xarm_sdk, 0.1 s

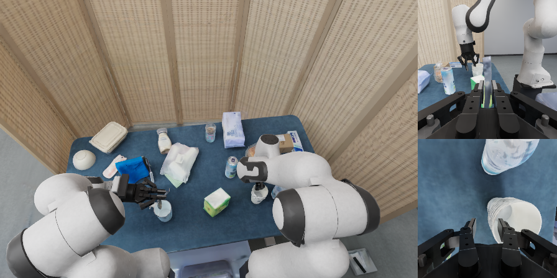R 384 -251 105, -12 0 -99, -99 -1 12, 36. L 294 180 242, -3 -99 -16, -100 3 1, 12. Camera -92 18 1185, 57 -4 -82, -5 -100 1
right.set_servo_cartesian([383.9, -251.5, 104.6, 173.2, -0.1, -89.5])
right.set_gripper_position(360)
left.set_servo_cartesian([293.6, 180.3, 241.8, 177.0, -81.0, -89.0])
left.set_gripper_position(119)

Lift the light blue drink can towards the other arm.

right.set_servo_cartesian([387.2, -247.9, 162.7, 173.9, -0.1, -89.5])
right.set_gripper_position(361)
left.set_servo_cartesian([291.5, 178.3, 244.7, 179.2, -81.3, -90.8])
left.set_gripper_position(0)
